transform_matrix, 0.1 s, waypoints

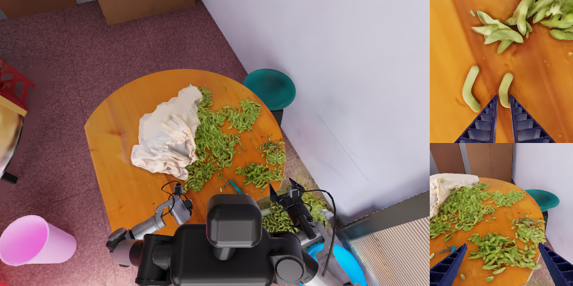R 346 -313 224, 93 27 -25, 28 -96 1, 103. L 284 189 16, 34 4 -94, 10 -100 0, 20. Camera -81 44 1408, 48 -3 -88, -1 -100 2
right matrix: 0.235 0.278 0.931 0.346 0.075 -0.961 0.268 -0.313 0.969 0.007 -0.246 0.224; gripper: 0.103
left matrix: 0.935 0.097 0.342 0.284 0.090 -0.995 0.037 0.189 0.344 -0.004 -0.939 0.016; gripper: 0.020

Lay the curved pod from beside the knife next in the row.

left matrix: 0.935 0.091 0.344 0.286 0.085 -0.996 0.032 0.187 0.345 0.000 -0.938 0.027
